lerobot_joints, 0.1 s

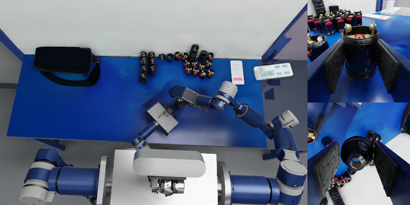R joints -49 72 40 -115 38 85 -97, 404 -52 179, 40 47 -79, 17 81 57, 40. L joints -65 -114 131 -79 42 0 -6, 402 -90 47, 71 -67 -23, -69 -72 -4, 35. Camera 1 37 1297, 30 0 -95, 5 -100 1
{"right_j1.pos": -49.2, "right_j2.pos": 72.2, "right_j3.pos": 39.9, "right_j4.pos": -115.0, "right_j5.pos": 38.2, "right_j6.pos": 85.5, "right_j7.pos": -96.8, "right_grip.pos": 46, "left_j1.pos": -65.2, "left_j2.pos": -113.6, "left_j3.pos": 131.4, "left_j4.pos": -79.3, "left_j5.pos": 42.3, "left_j6.pos": 0.1, "left_j7.pos": -5.8, "left_grip.pos": 41}

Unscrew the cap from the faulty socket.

{"right_j1.pos": -49.2, "right_j2.pos": 72.2, "right_j3.pos": 39.9, "right_j4.pos": -115.0, "right_j5.pos": 38.2, "right_j6.pos": 85.5, "right_j7.pos": -96.8, "right_grip.pos": 0, "left_j1.pos": -66.1, "left_j2.pos": -114.5, "left_j3.pos": 130.6, "left_j4.pos": -77.1, "left_j5.pos": 41.5, "left_j6.pos": -1.1, "left_j7.pos": -6.0, "left_grip.pos": 0}
